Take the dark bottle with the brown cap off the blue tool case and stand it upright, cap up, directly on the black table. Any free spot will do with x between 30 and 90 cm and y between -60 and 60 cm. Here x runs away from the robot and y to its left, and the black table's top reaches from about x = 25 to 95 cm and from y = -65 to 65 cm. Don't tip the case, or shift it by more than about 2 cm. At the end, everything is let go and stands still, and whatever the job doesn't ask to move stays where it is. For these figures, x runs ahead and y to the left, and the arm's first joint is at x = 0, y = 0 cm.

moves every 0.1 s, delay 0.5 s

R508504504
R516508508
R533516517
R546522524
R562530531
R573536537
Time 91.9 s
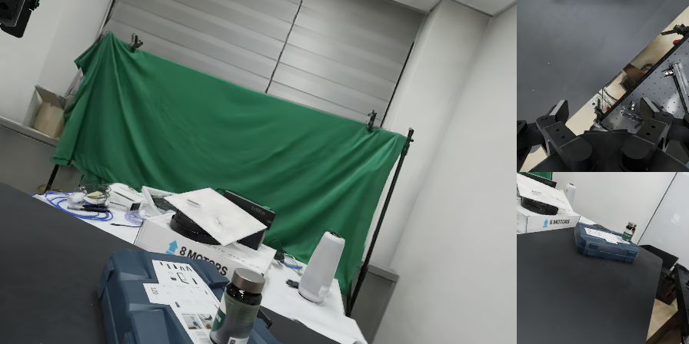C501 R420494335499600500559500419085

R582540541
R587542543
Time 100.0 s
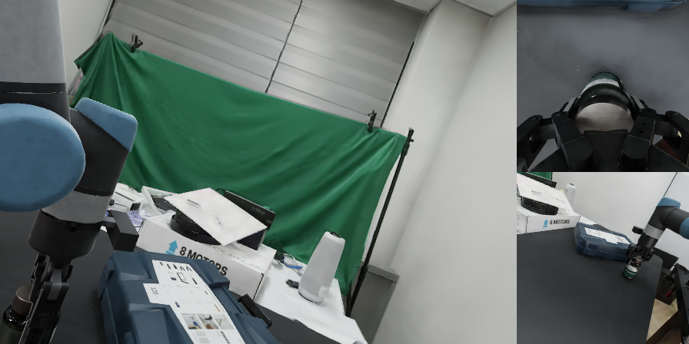C501 R447581350500600500559500419060

R500499500500500500525
R501494500500500500521
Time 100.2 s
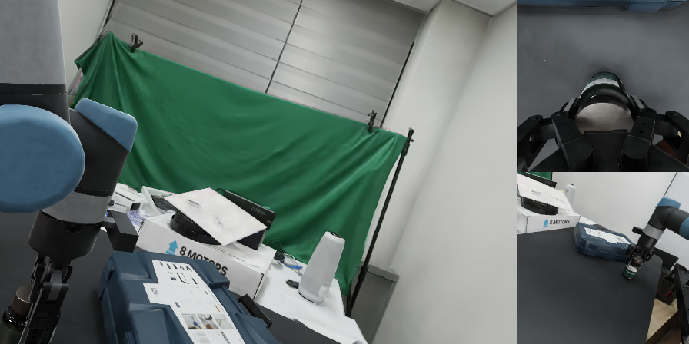C501 R447581350500600500559500419060

R501489500500500500506
R501476500
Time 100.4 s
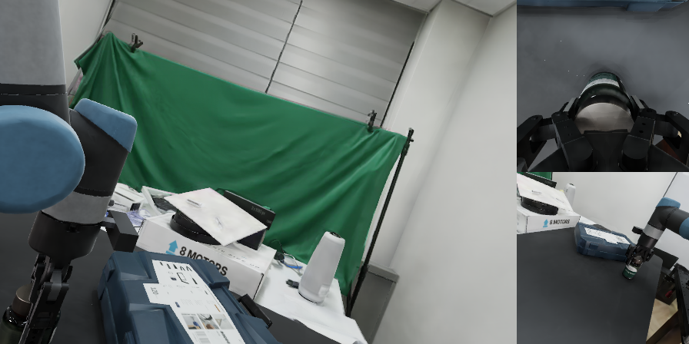C501 R447581350500600500559500419060

R501465501
R501450501
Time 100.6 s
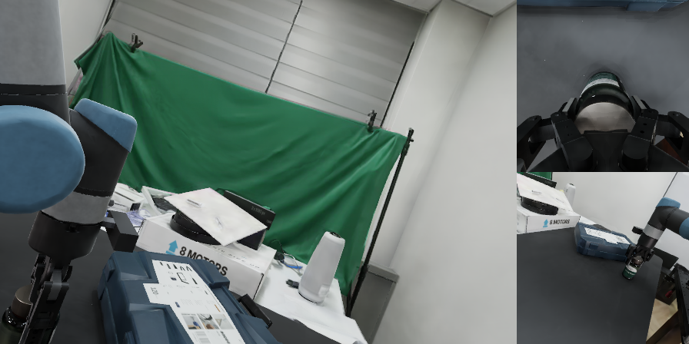C501 R447581350500600500559500419071

R501439501
R501439501
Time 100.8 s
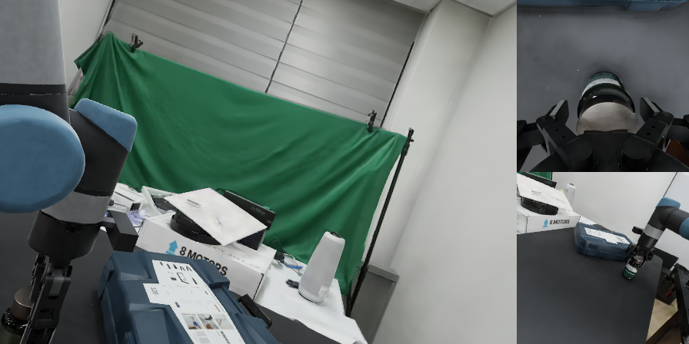C501 R447581350500600500559500419085

R501442501
R501454501
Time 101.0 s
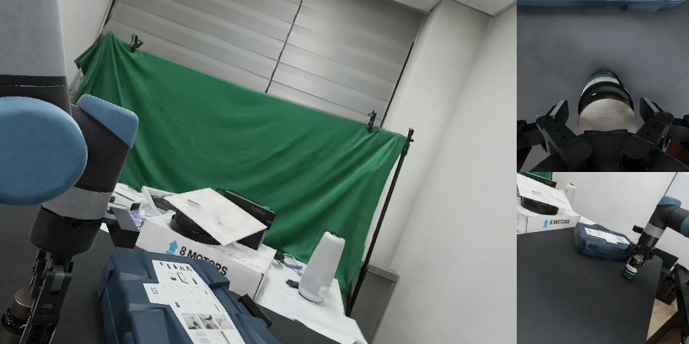C501 R447579350500600499559500419085

R501465501
R501477501
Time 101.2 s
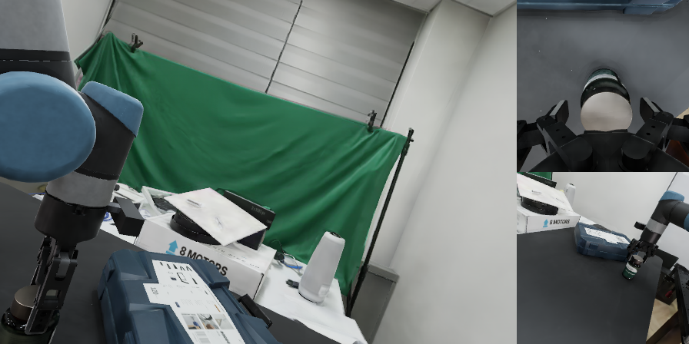C501 R447573350500600499559500419085

R501486501
R501492501
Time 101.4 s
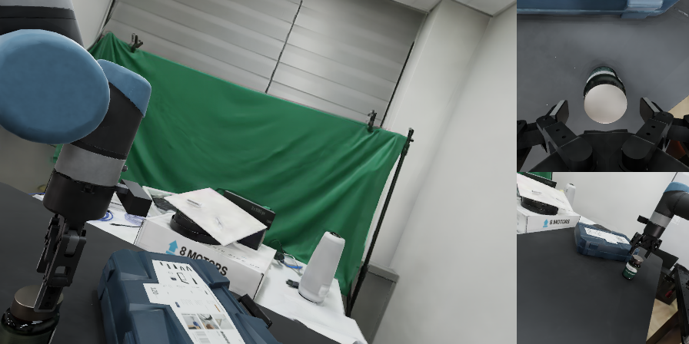C501 R447566350500600499559500419085

R501495501
R501497501
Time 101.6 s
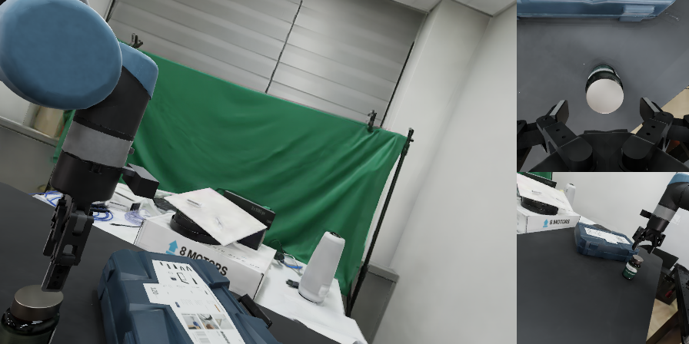C501 R447561350500600499559500419085

hold
hold
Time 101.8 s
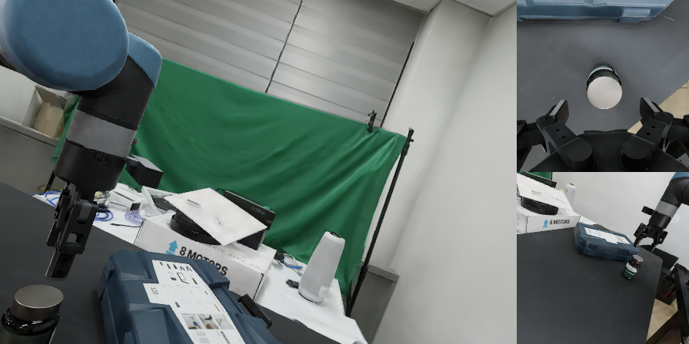C501 R447557350500600499559500419085

hold
hold
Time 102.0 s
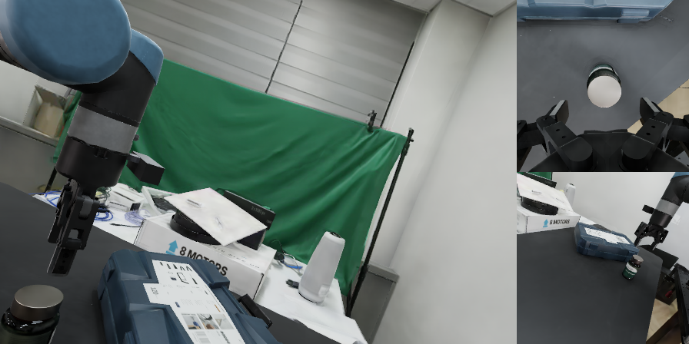C501 R447556350500600499559500419085

hold
hold
